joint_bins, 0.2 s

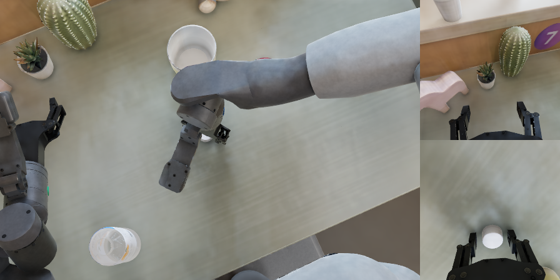R joints 74 16 -112 -82 1 26 58, 361 -32 16, 0 0 -100, 73 68 0, 47. L joints 5 23 3 -125 -36 59 16, 473 226 203, 82 -13 -56, -16 -99 0, 72. Camera 173 40 1038, 16 -7 -98, -40 -92 0

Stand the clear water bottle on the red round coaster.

128 128 128 128 128 128 128 17 128 128 128 128 128 128 128 255
